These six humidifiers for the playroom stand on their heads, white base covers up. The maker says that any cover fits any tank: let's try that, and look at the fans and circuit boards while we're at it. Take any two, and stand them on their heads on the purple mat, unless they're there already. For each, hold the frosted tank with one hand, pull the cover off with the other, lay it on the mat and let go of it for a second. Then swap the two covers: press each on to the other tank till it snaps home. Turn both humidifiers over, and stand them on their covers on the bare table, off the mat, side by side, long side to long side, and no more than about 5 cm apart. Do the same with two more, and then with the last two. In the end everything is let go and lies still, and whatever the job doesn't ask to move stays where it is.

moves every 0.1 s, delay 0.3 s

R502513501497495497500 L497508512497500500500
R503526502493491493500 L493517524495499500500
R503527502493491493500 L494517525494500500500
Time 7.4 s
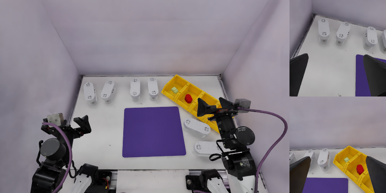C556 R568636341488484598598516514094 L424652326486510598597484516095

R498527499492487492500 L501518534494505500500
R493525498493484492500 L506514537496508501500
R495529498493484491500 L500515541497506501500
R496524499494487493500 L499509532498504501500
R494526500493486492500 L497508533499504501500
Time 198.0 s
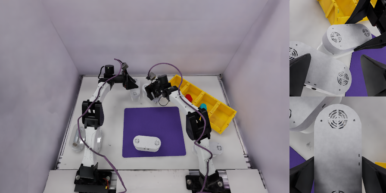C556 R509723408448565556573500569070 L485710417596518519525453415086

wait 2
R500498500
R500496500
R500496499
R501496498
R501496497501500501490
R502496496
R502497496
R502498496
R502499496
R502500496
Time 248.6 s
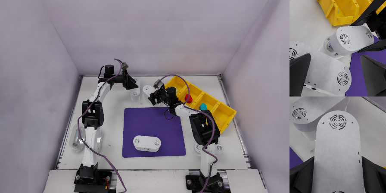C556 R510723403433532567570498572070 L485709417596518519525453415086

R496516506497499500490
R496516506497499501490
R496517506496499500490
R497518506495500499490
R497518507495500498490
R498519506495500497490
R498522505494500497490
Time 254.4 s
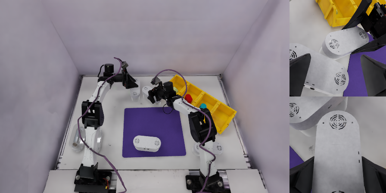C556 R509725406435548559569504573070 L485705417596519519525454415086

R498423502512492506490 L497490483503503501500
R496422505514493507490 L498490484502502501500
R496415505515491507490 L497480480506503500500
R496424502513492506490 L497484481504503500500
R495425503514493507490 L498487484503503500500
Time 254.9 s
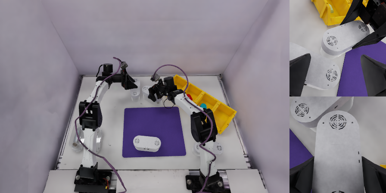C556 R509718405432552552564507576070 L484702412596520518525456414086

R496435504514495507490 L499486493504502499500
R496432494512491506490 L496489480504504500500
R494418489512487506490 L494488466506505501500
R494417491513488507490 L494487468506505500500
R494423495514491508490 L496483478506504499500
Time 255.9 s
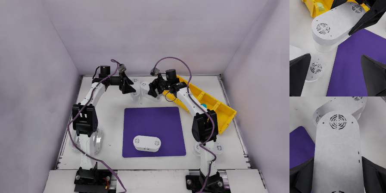C556 R508704401425552541552509585070 L482698398596522515522464410086

R482460446511479508490 L488487451509507500500
R479467445511478508490 L488492451508507500500
R480465460512482508490 L491497465505506500500
R481467464513483509490 L492505464504505500500
R482469465514483510490 L492511463504506500500
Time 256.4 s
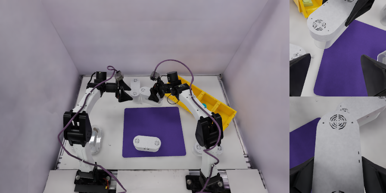C556 R507703388420552529540510591070 L479693383596524512519474405086

R482474458513481510490 L491518455504506500500
R483467467513484510490 L493511466504505499500
R482471471514483511490 L494517473505505499500
R483478473514482511490 L496524479506505499500
R484488469513480511490 L495536478505506499500
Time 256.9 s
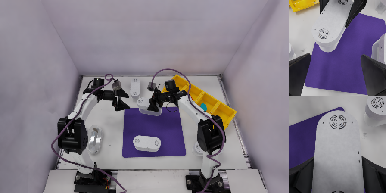C556 R504711375416553515525512596070 L476696370596527509515480403086

R485493474511482510490 L497543482506506499500
R485494481511483511490 L498542490509506499500
R487494488510486511490 L499543495509506499500
R488495493509489510490 L499543498508506499500
R490497494507491509490 L499542499506505499500
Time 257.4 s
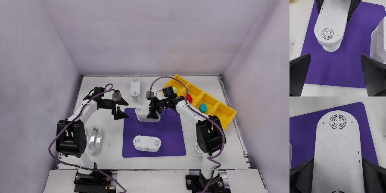C556 R502718366414551504511510599070 L475707362596528506510487401086

R491495494505493508490 L500537498504504499500
R491491494505494508490 L500530498503503499500
R491487495505494509490 L500524498502502499500
R490488495505494509490 L500518497
R491489495505494509490 L500515496
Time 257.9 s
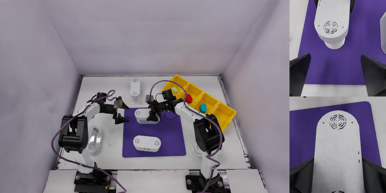C556 R501723364413549500504507600070 L475720362596529503504497400086

R491491495504495508490 L500513495497501499500
R492492494504495508490 L500512495496501499500
R492494494503495507490 L500512494496501499500
R493496494503495507490 L500512494495501499500
R493496494502496506490 L500510494495501499500
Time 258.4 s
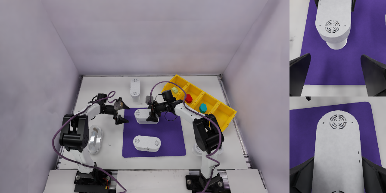C556 R501725365412548500503505600070 L475722363596529503503501400086

R494496494502496505490 L500506494496501499500
R494495493502496505490 L500501495
R494495493501496504490 L500499496
R495495493501496504490 L500498497
R495495493501496504490 L500498499
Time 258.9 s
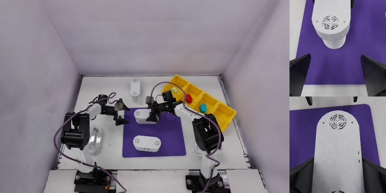C556 R500725365411546500502503600070 L474725362595530502502499400086

R495495493501496504490 L500498500
R495495494501497504490
R496495495500498503490
R496495495500498502490
R495494495
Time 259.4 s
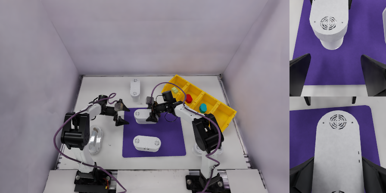C556 R500726365410544500501503600070 L475725361596529501502497400086

R495494495
R496496496 L511499511504499496500
R498498497 L523498521507498492500
R499499498 L526498523507498491500
R504500503 L531500519506500490500
R507502507 L533500515505501490500
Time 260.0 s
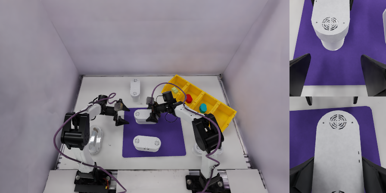C556 R499726364410543499500503600070 L475725362596527502503498400086

R507502507 L533507507503501491500
R506502508 L532512501501501493500
R506502507 L528510502502501494500
R506502507 L526505505504500495500
R506501508 L522503507505499496500
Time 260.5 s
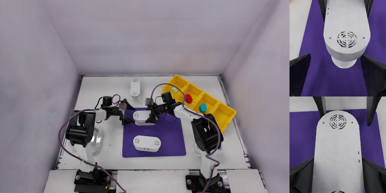C556 R498726362410542496497503600070 L484730365598517503503499400086

R506501508 L521503506505498496500
R505501507 L521509504503498498500
R504501506 L521514501501498499500
R504501506 L515512502
R503501505 L509507505502496500500
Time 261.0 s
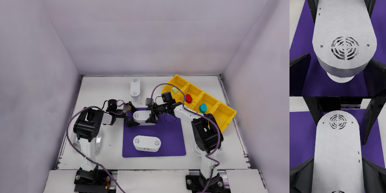C556 R499726362409542496497503600070 L492735364599512499500497400086

R503501505 L504501508503495501500
R503501505 L502499509503495501500
R503501505 L501499509503495501500
R503501505 L501498509502495501500
R503501505 L501498508503495501460
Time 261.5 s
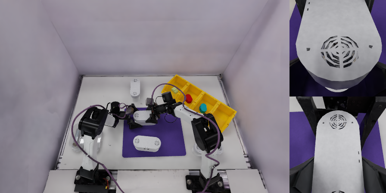C556 R499726362409541496497503600070 L495739362599510496497495400086

R502501504 L502498507503495501460
R502501504 L502498508503495501460
R502502502 L502499510502494502460
R502501502 L502498510502494502460
R502501502 L502499509502494501460
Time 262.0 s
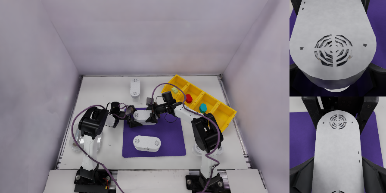C556 R499726363409541496497503600070 L495739361599510496496496400062

R502501502 L501498509502495501490
L500498509501495501490
L500498508501496501490
L501498505
R500499498 L498504504498496502490
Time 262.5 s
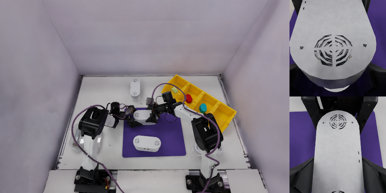C556 R499726363409541497497502600070 L495739362599510498498497400062

R500497498499500501490 L495511504495495504490
R499493497 L493515504493494504490
R499489497499499502490 L492520503491492505490
R500485498500499503490 L491522503490492506490
R500480498500499504490 L490524503489491507490
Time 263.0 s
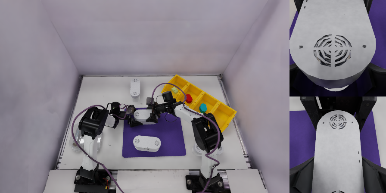C556 R499726364409542498498501600070 L496739363599511500500497400061

R499477498500498504490 L490524503490491506490
R499474498500498505490 L491523503490491506490
R499471498500498505490 L491523503490492506490
R499469497501497507490 L491522503491492506490
R499466497501497507490 L491521503492493506490
R499464497502497508490 L492520503492493505490
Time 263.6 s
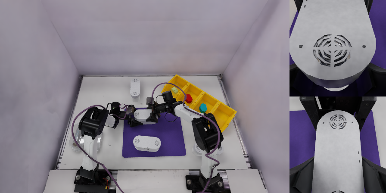C556 R499726364410543498498502600070 L496739363599511500500496400061

R498463497502497508490 L492519503493494505490
R498464496502497508490 L492519503493494505490
R498465496502497508490 L492519503493494505490
R498467496502497508490 L492519502493494505490
R494471493502495507490 L492519502493494505490
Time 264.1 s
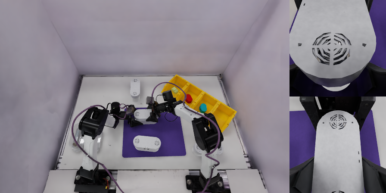C556 R500725364410543498499503600070 L496739363599511500501496400061

R491473490502494507490 L492519503493494505490
R490474490502494507490 L492519503493494505490
R492480491502495506490 L492519503493494505490
R494489493500497504490 L492519502493494505490
R496498496 L492519503493494505490
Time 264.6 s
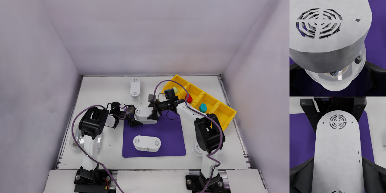C556 R501720366408540499500502600070 L496739363599511500501496400061

R497504499 L492519503493494505490
R498505500 L492519502493494505490
R499506501 L492519503493494505490
R500506501 L492519503493494505490
R500506501 L492519503493494505490
